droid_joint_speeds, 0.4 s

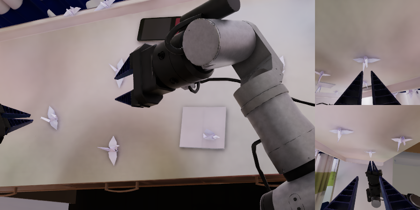R joints -39 -21 18 -80 -80 70 15, 414 54 149, 8 82 -56, -99 0 -14, 45. L joints -18 50 5 -79 73 82 -28, 400 355 69, 22 -36 -91, 83 56 -2, 18. Camera 139 -222 726, 35 29 -89, -1 -95 -31

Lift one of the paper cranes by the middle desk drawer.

[0.00, 0.00, 0.00, 0.00, 0.00, 0.00, 0.01, 0.55, -0.02, -0.02, -0.02, 0.03, -0.02, -0.02, 0.01, 0.83]
